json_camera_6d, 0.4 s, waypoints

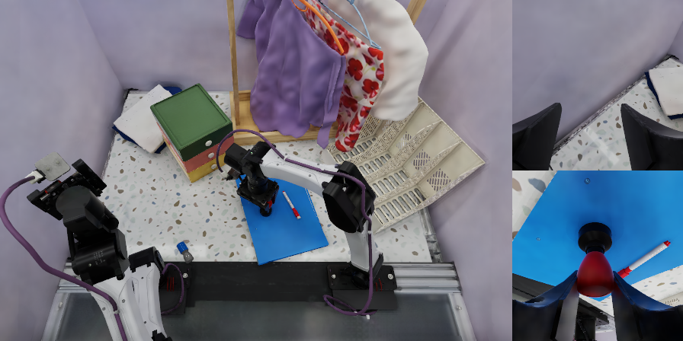R 35 108 962, 0 50 87, 53 -74 42, 34. L -434 26 687, -75 -54 38, 66 -65 37, 66. Camera 968, 0 -49 -87
{"right": {"position": [0.035, 0.108, 0.962], "rotation": [-0.850, -0.455, 0.264, 0.526, -0.739, 0.421], "gripper": 0.034}, "left": {"position": [-0.434, 0.026, 0.687], "rotation": [-0.041, -0.530, -0.847, 0.660, -0.651, 0.375], "gripper": 0.066}}

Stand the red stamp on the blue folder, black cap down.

{"right": {"position": [0.036, 0.109, 0.962], "rotation": [-0.850, -0.454, 0.267, 0.526, -0.739, 0.421], "gripper": 0.000}, "left": {"position": [-0.440, 0.024, 0.684], "rotation": [-0.017, -0.520, -0.854, 0.645, -0.658, 0.388], "gripper": 0.066}}
